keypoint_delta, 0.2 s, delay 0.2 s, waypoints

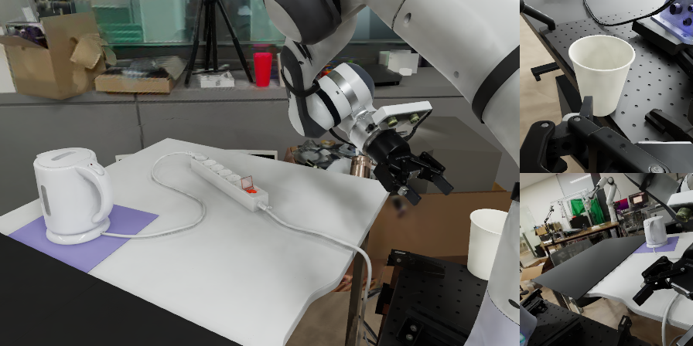R 334 382 720, 47 38 -80, -85 -4 -52, 88. Camera 529, 0 42 91, 100 0 0

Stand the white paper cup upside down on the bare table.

R514495499505479495504487497
